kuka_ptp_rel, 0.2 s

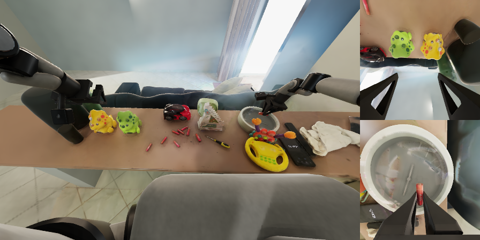R joints -56 61 -54 -69 3 3 -73, 527 -414 58, 3 16 -99, 98 -18 0, 13. L joints -93 91 -81 -105 -75 -54 -10, 408 387 228, 46 2 -89, -3 100 1, 90. Torso joints 709. Base. Camera 64 61 491, 69 -1 -73, 0 -100 0

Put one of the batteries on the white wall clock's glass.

R: PTP_REL {A1 0.47, A2 -0.35, A3 0.19, A4 0.51, A5 -0.31, A6 -0.35, A7 0.08}
R: GRIP(0.0)
L: GRIP(90.0)
